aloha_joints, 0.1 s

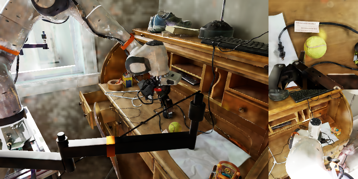R joints -5 35 -28 -106 32 148 -26, 599 -364 291, 21 -10 -97, 46 89 0, 88. Camera 11 -854 751, 57 71 -41, 78 -62 0
[-0.095, 0.613, -0.485, -1.844, 0.563, 2.583, -0.459, 1.00]

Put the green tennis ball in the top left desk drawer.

[-0.147, 0.691, -0.470, -1.728, 0.565, 2.525, -0.480, 1.00]
